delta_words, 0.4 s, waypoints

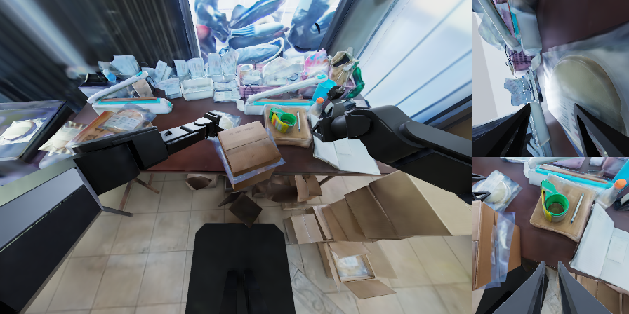R 267 357 306, -15 82 55, 97 0 26, 19. L -89 532 518, 40 49 78, -21 87 -44, 61. Base. Camera 596, 0 87 50, 100 0 0

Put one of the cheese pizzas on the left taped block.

R open 1 L left 45 down 1 near 28 tipaway 0 open 1
